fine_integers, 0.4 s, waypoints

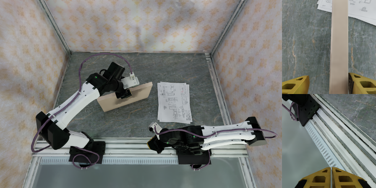R 0 -41 139, 1 72 -70, 65 -54 -54, 0. L 269 74 230, 37 -42 -83, -91 -36 -22, 44. Camera -165 10 949, 49 -1 -87, 1 -100 1
-48,-4146,13948,-22301,-8106,-3590,0,26926,7389,23042,23304,-16962,8636,4415

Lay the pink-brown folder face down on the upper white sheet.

-48,-4145,13929,-22308,-8109,-3588,0,25670,6830,21791,23281,-16739,7307,4058
